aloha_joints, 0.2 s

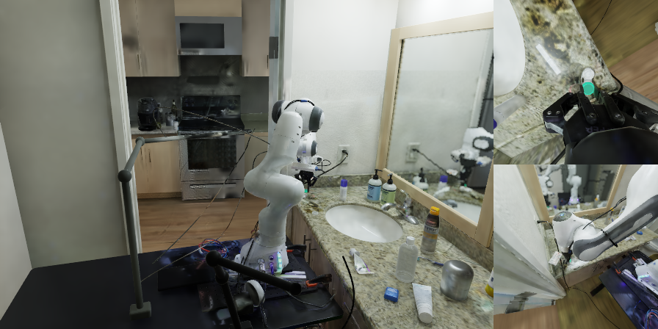R joints 37 26 16 -112 -11 136 11, 378 487 41, 0 -1 -100, -72 69 -1, 29. Camera -408 -1120 744, 25 92 -30, 97 -26 0
[0.641, 0.455, 0.288, -1.946, -0.185, 2.368, 0.200, 0.33]

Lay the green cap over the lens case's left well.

[0.645, 0.476, 0.283, -1.948, -0.191, 2.397, 0.204, 0.00]
